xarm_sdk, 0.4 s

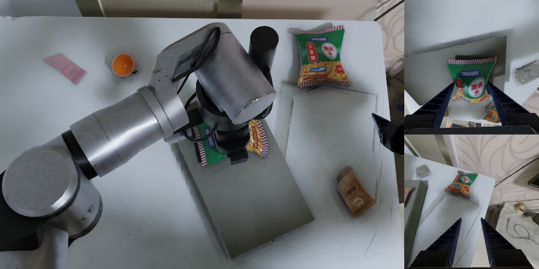R 480 -292 92, 64 26 -72, 38 -93 0, 48. L 441 -3 73, -1 0 -100, 97 26 0, 83. Camera 189 38 913, 28 0 -96, 2 -100 0
right.set_servo_cartesian([480.1, -292.3, 92.0, 179.9, -43.9, 22.2])
right.set_gripper_position(394)
left.set_servo_cartesian([440.8, -2.6, 72.5, -179.8, -0.3, 104.8])
left.set_gripper_position(681)

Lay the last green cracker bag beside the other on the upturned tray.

right.set_servo_cartesian([531.8, -251.3, 94.7, 179.9, -42.4, 14.3])
right.set_gripper_position(791)
left.set_servo_cartesian([445.8, 15.0, 127.2, -179.9, 0.0, 104.8])
left.set_gripper_position(689)
